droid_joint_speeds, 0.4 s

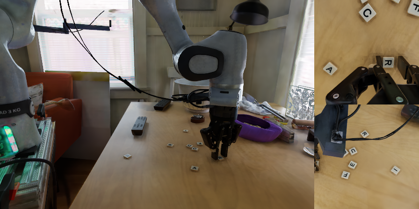R joints -24 37 -1 -112 0 150 65, 555 -256 15, 0 1 -100, 100 1 0, 33. Camera 168 -660 316, 39 88 -27, 91 -41 0

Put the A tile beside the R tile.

[-0.09, -0.24, 0.04, -0.20, -0.08, -0.03, -0.38, 0.63]
